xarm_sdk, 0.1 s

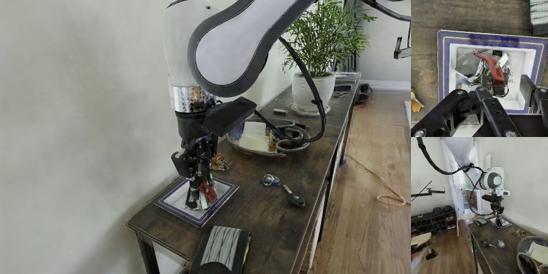R 658 104 85, 1 1 -100, -1 100 1, 42. Camera 380 452 396, 53 -73 -43, -83 -56 -8
arm.set_servo_cartesian([657.6, 104.4, 85.2, 179.2, 0.5, -179.6])
arm.set_gripper_position(406)

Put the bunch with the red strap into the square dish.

arm.set_servo_cartesian([652.6, 93.8, 57.0, 179.8, -0.2, -179.6])
arm.set_gripper_position(404)
